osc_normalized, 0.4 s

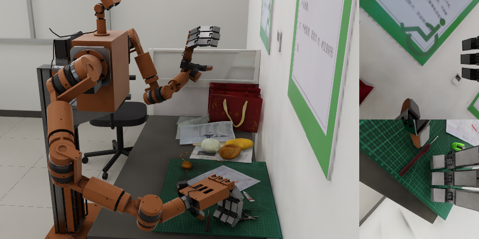R 490 -465 20, -1 3 -100, -99 16 2, 37, tips -133 -53 131, -135 -96 129, -113 -124 127, -91 -149 114. L 460 401 409, 93 2 -38, 38 -2 92, 121, tips -131 38 143, -217 178 107, -191 209 105, -162 233 93. Camera 517 -1776 866, -10 93 -34, 99 10 0

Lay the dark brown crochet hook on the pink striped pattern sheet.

[-0.001, -0.001, -0.028, 0.000, 0.000, 0.000, 0.38, 0.000, 0.000, 0.000, 0.000, 0.000, 0.000, 0.000, 0.000, 0.000, 0.000, 0.000, 0.000, 0.000, 0.000, 0.000, 0.000, 0.000, 0.000, -1.00, 0.000, 0.000, 0.000, 0.000, 0.000, 0.000, 0.000, 0.000, 0.000, 0.000, 0.000, 0.000]
